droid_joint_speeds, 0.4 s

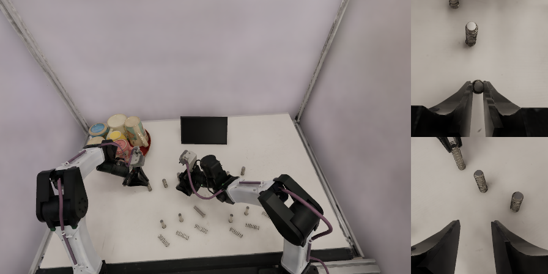R joints 39 105 55 25 -24 1, 333 52 92, 39 84 -38, 86 -48 -17, 39. L joints 3 117 84 -60 56 89, 366 200 67, -4 -84 -54, -100 -1 10, 15. Camera -105 -46 859, 66 -1 -75, -5 -100 -3

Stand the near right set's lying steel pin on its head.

[0.02, -0.40, -0.35, -0.18, 0.62, 0.34, 0.57, 0.00, -0.01, 0.05, -0.06, -0.01, -0.01, 0.58]
